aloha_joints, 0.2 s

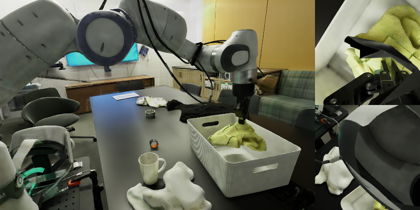R joints -1 56 2 -55 -2 118 -115, 815 -2 228, 11 0 -99, -90 -42 -10, 10. Camera 278 -429 508, 34 89 -30, 93 -37 -6
[-0.018, 0.971, 0.027, -0.957, -0.031, 2.058, -2.013, 0.11]

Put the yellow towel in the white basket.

[-0.028, 1.083, 0.022, -0.940, -0.034, 2.154, -2.016, 0.00]
